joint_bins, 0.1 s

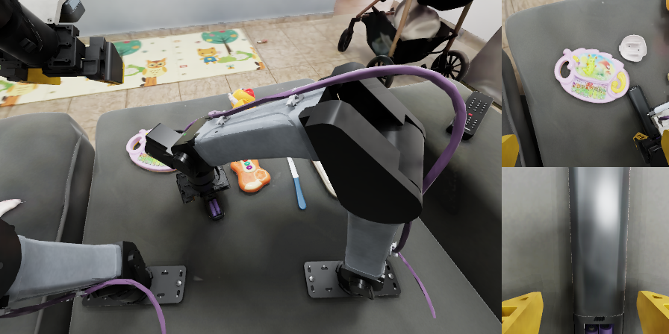R joints 61 111 75 -42 10 39, 215 102 33, 25 9 -96, 37 -93 1, 61. L joints 12 77 99 -82 6 10, 282 273 308, 49 -1 -87, 0 -100 1, 93. Camera -63 6 529, 57 -4 -82, -3 -100 3

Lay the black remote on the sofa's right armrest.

128 129 127 130 128 128 164 128 128 128 128 128 128 255
